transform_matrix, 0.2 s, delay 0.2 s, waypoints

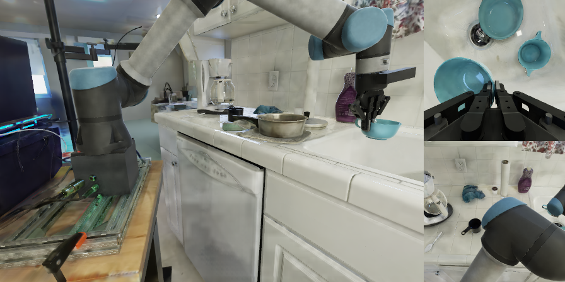R 789 -105 49, 16 3 -99, -98 -10 -16, 4. Camera 232 -642 184, 14 95 -28, 99 -15 -2
matrix: 0.099 -0.982 0.162 0.789 -0.995 -0.096 0.030 -0.105 -0.014 -0.164 -0.986 0.049; gripper: 0.004

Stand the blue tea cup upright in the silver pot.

matrix: 0.323 -0.918 0.229 0.745 -0.946 -0.313 0.079 -0.084 -0.001 -0.242 -0.970 0.133; gripper: 0.000
